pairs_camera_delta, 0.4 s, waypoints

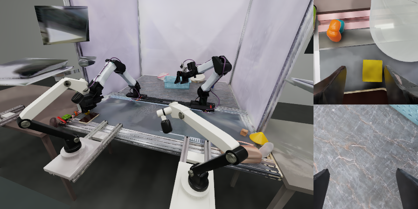R 209 -215 1354, -63 13 76, 76 -7 64, 84. L -526 39 1025, -80 25 54, 40 -45 80, 46. Camera 550, 0 -89 -46

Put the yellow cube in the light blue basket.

R: position x=+0 y=+0 z=+0 | L: position x=+3 y=+13 z=+16 rotation rx=+0.9 ry=+2.9 rz=-1.4 grip=+1
